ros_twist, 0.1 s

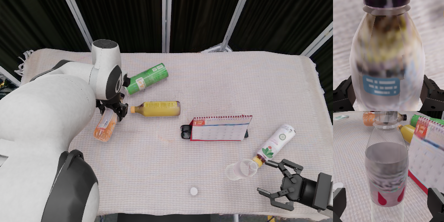R 321 -301 160, 33 87 -38, 93 -36 0, 85. L 520 250 60, -35 10 -93, -28 -96 0, 63. Camera 243 13 867, 36 2 -93, 8 -100 1

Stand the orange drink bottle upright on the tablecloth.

right_twist: {linear: {x: 0.000, y: 0.000, z: 0.000}, angular: {x: 0.00, y: 0.00, z: 0.00}}
right_gripper: {position: 0.085}
left_twist: {linear: {x: -0.006, y: 0.001, z: 0.003}, angular: {x: 0.00, y: 0.00, z: 0.00}}
left_gripper: {position: 0.023}
